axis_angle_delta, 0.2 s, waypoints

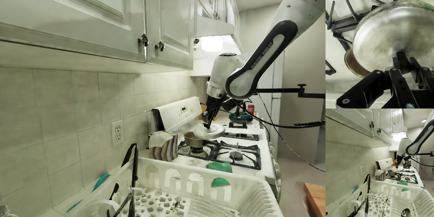R 535 -256 188, 26 -29 -92, 32 93 -20, 22. Camera 362 529 401, 47 -87 -17, -88 -48 -2

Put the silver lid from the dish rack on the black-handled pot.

position: 3.2 -4.0 -1.4; rotation: 0.23 -0.32 -0.92 4.8; gripper: 0.0
